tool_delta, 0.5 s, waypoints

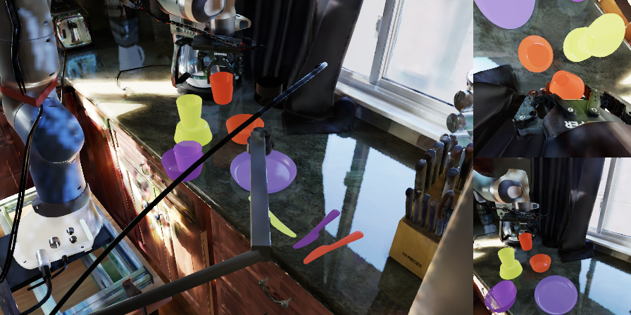R -46 600 1178, 0 100 0, -98 0 21, 77. Camera 746, 0 60 80, 100 0 0

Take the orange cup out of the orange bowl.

R465533539500502473460
